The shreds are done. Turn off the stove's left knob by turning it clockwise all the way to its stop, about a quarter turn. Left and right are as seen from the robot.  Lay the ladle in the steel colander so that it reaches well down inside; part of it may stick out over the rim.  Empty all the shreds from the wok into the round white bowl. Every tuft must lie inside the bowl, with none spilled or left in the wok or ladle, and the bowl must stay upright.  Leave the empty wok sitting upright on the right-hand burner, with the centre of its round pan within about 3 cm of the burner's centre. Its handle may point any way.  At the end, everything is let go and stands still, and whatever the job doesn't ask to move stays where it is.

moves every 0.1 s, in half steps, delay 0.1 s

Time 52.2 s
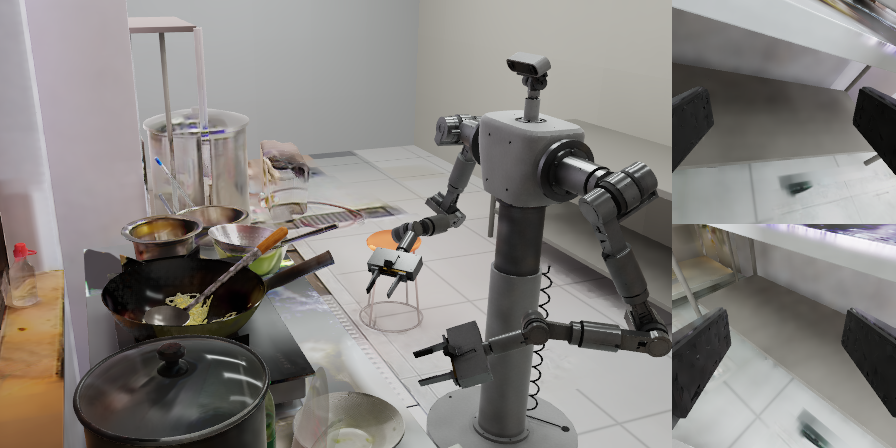C520 R534744752455537419412500548065e615724881 L554750648408537509493461592081e707725644 E500528

R500464500e500464500 L500464500e500464500
R500466500e501466498 L500466500e500464500
R500466500e500466500 L500466500e500466500
R500464500e500464500 L500464500e499464502
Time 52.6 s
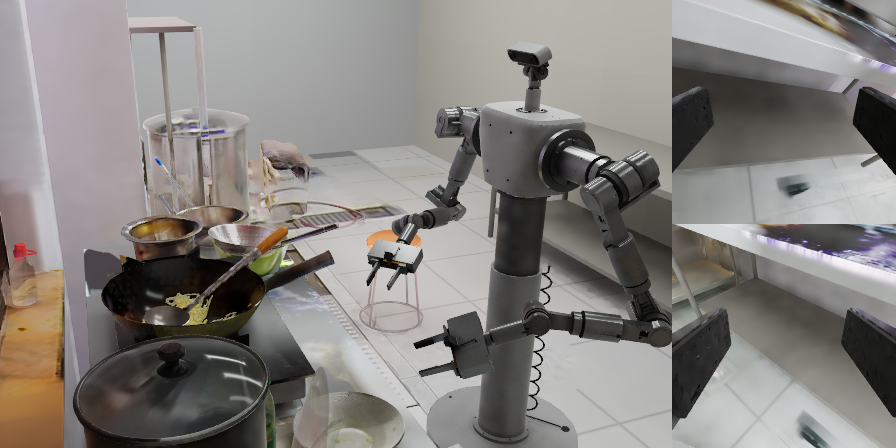C520 R534737752455537419412500548065e615717881 L554743648408538509493461592081e707718644 E500528

R500464500e500464500 L500464500e500464500
R500466500e500466500 L500464500e500464500
R500466500e500466500 L500466500e500466500
R500464500e500466500 L500466500e500464500
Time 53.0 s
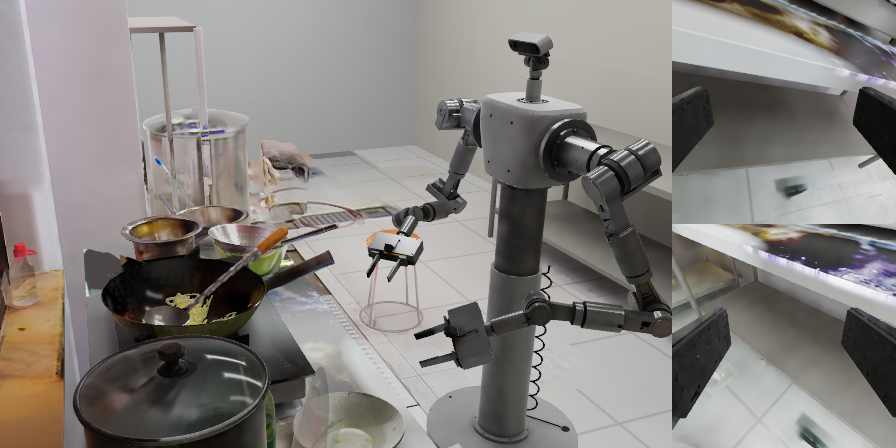C520 R534729752455537419412500548065e615709881 L554735648408538509493461592081e707710644 E500528

R500464500e500464500 L500464500e500464500
R500464500e500464500 L500464500e500464500
R500466500e500466500 L500466500e500466500
R500466500e500466500 L500466500e500466500
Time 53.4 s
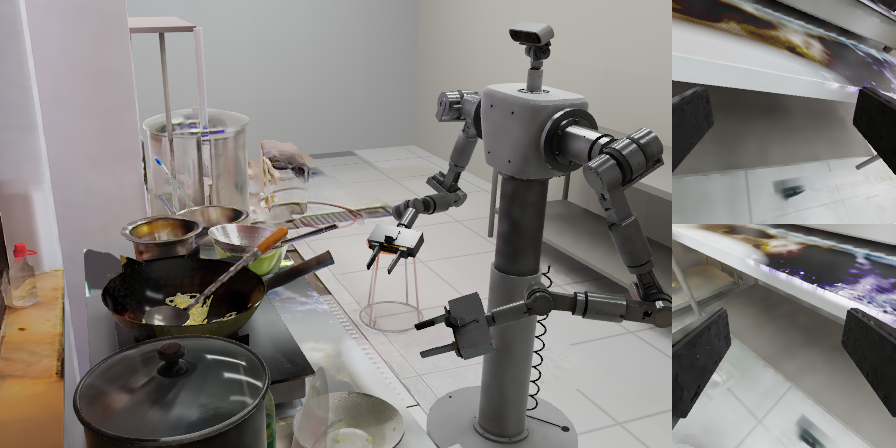C520 R534722752455537419412500548065e615702881 L554728648408538509493461592081e707703644 E500528

R500466500e500464500 L500464500e500464500
R500464500e500464500 L500464500e500464500
R500464500e500466500 L499464502e500466500
R500466500e500466500 L500464500e500466500
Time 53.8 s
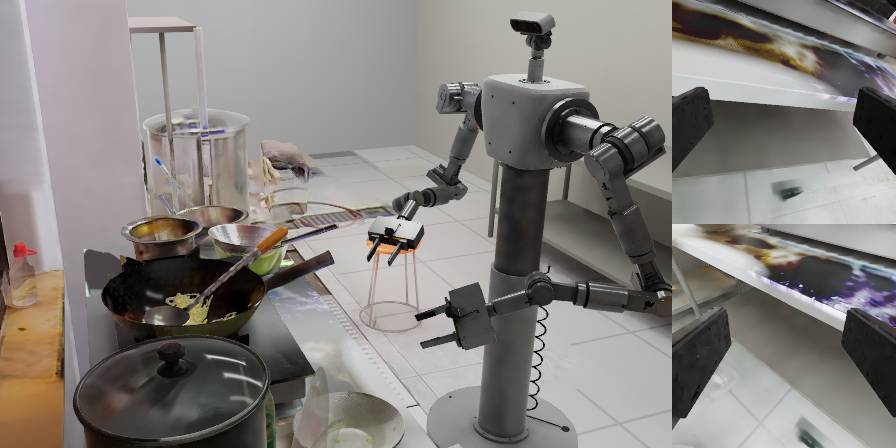C520 R534716752455537419412500548065e615696881 L554722648408538509493461592081e707697644 E500528

R500466500e500464500 L500466500e500464500
R500464500e501464498 L500466500e500464500
R500464500e500464500 L500464500e500464500
R500464500e498466499 L500464500e500466500
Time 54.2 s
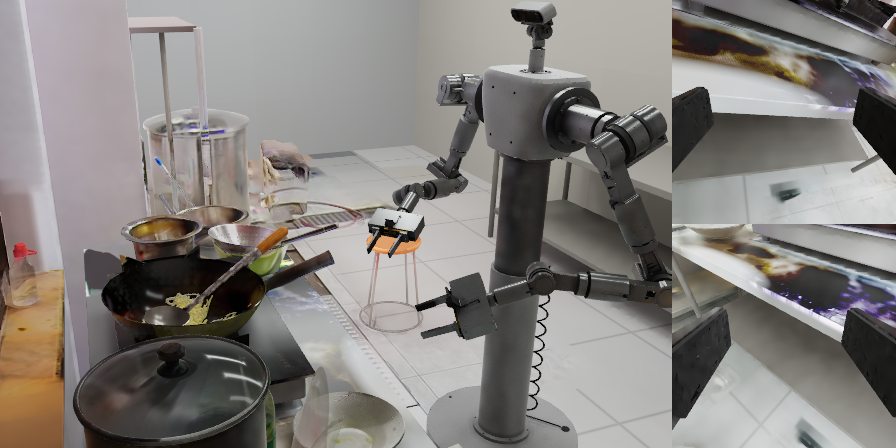C520 R534709752455537419412500548065e615689881 L554714648408537509493461592081e707690644 E500528

R500464500e501466498 L500464500e500466500
R500466500e501464498 L500464500e500464500
R501466498e500464500 L500466500e500464500
R500464500e498464499 L499466502e498464499
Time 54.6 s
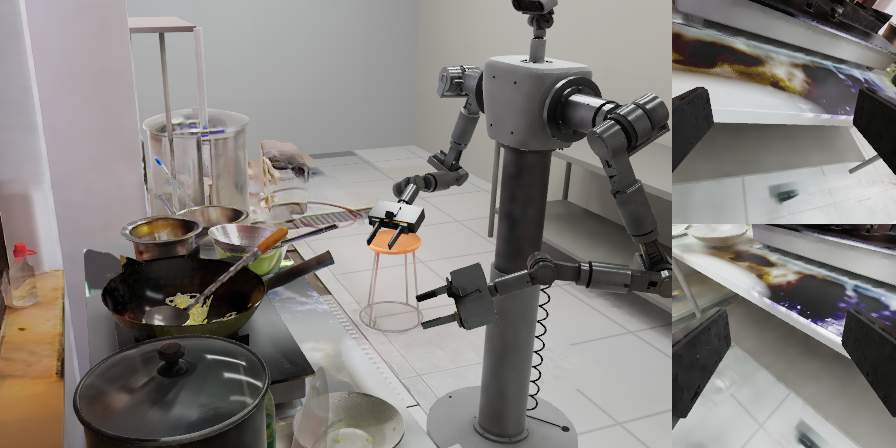C520 R534702752455537419412500548065e614682881 L554707648408537509493461592081e707683644 E500528

R500464500e500464500 L500464500e498466499
R500464500e501466498 L501464498e500466500
R500466500e500464500 L500464500e499464502
R500476500e498474499 L499474502e497474501
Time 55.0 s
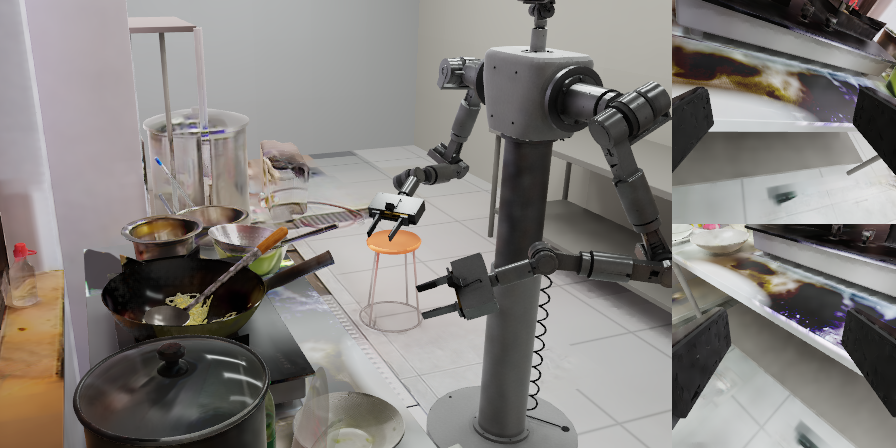C520 R534694752455537419412500548065e614675881 L554700648408537509493461592081e707676644 E500528

R500488500e500488500 L500488500e498488499
Re501494498 Le499494502
Re501494498 Le499496502
Re500494500 Le499496502
Re500494500 Le499496502
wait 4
B505498505
B509496510
B514495514
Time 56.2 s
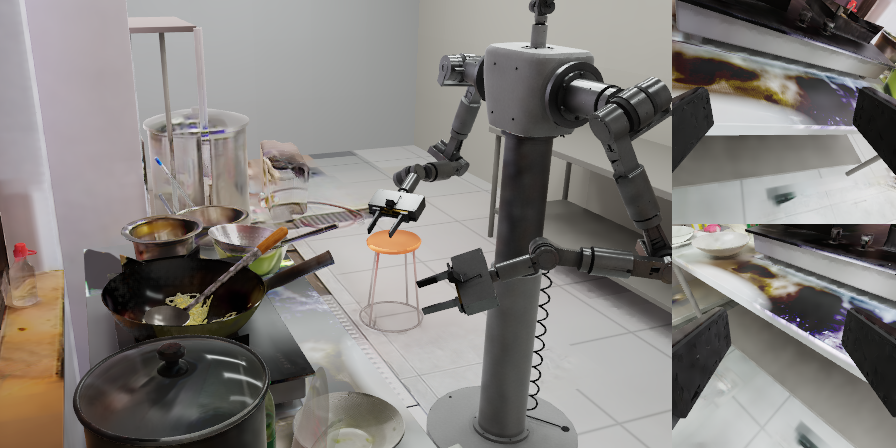C520 R533692752456537419412500548065e614672881 L554697648408537509493461592081e707673644 E500528

B517493515
B518493516
B518492517
B517492517
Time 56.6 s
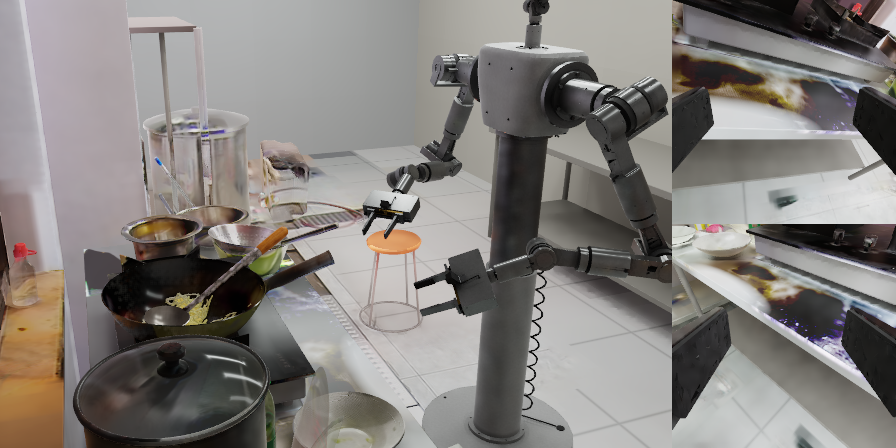C520 R529692749458537417411500546065e606672880 L552697646407537506491461591081e705673646 E500528

B517492517
B517493517
B517493517
B517493517
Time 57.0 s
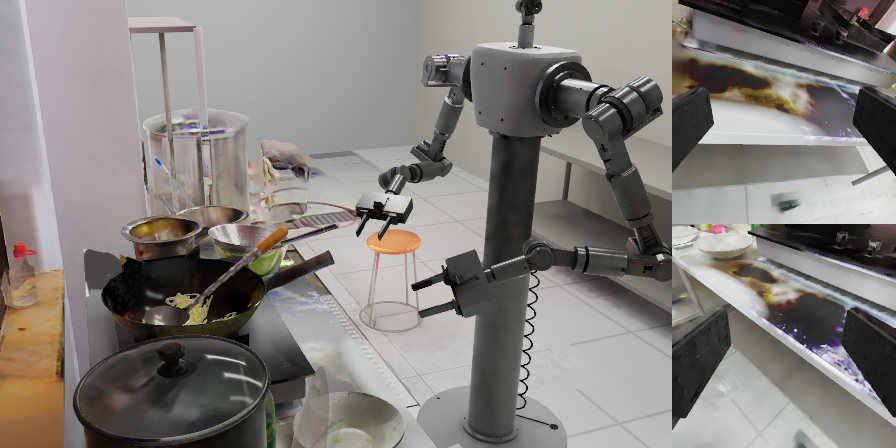C520 R524692746460537416410500543065e597672879 L550697643407537503488461591081e703673648 E500528

B517492517
B517492517
B518492517
B518492517
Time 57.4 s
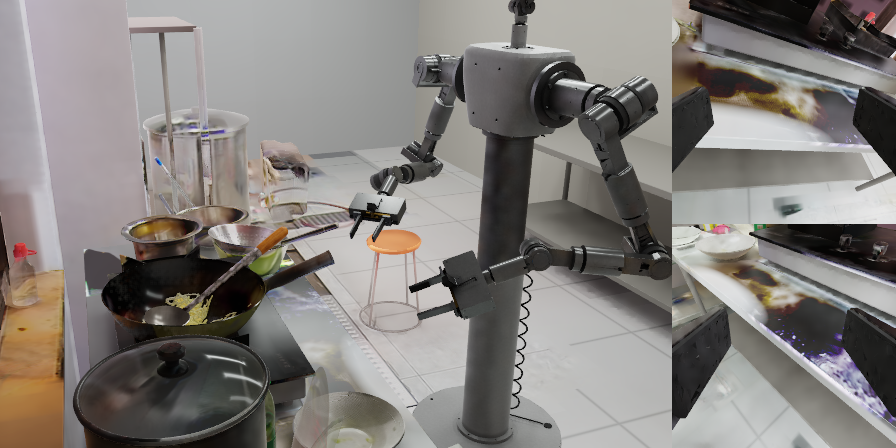C520 R519692742463537415408500540065e588672878 L549697640407537501485461591081e702673650 E500528

B518493516
B518493516
B517493517
B517492517
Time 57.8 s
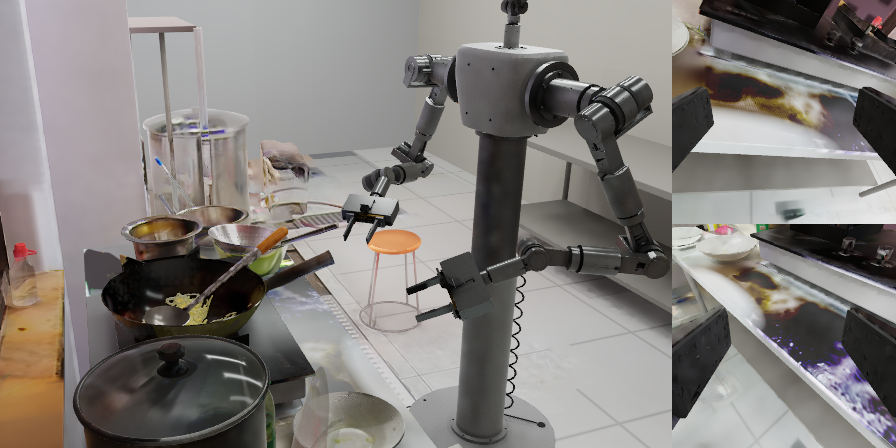C520 R515692738466537414407500537065e579672876 L547697638407537498482461590081e699673652 E500528

B517492517
B517492517
B517492517
B517493517
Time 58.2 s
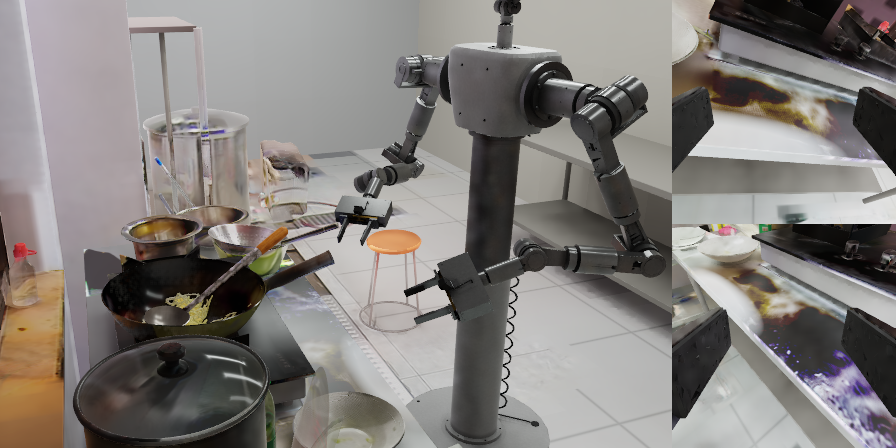C520 R510692734468537413406500534065e570672874 L546697635407537495479461589081e698673654 E500528

B517493517
B517493517
B518492517
B518492517
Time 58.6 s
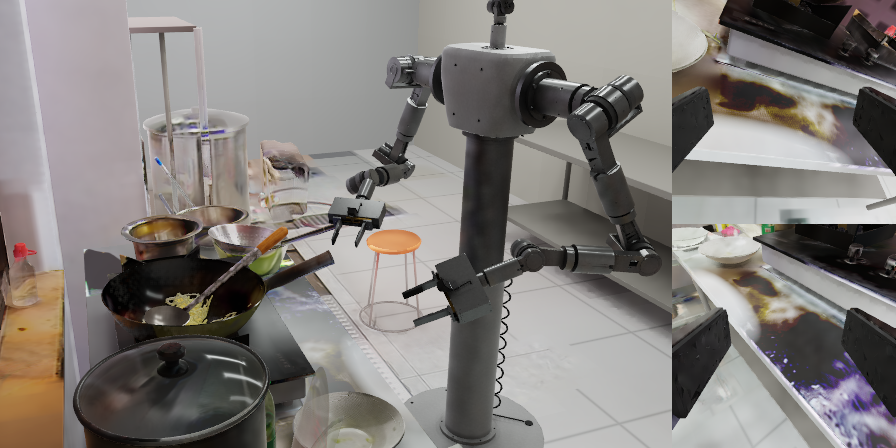C520 R506692730471537412405500531065e561672872 L545697632408537492476461589081e696673656 E500528

B518492517
B517492517
B517492517
B517493517
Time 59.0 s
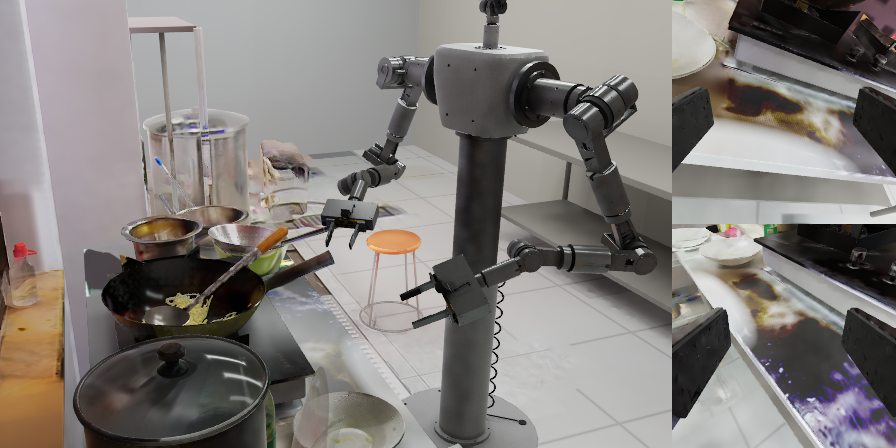C520 R502692727474537411404500528065e554672870 L544697629408537489474461588081e694673657 E500528

B517493517
B517493517
B517492517
B517492517
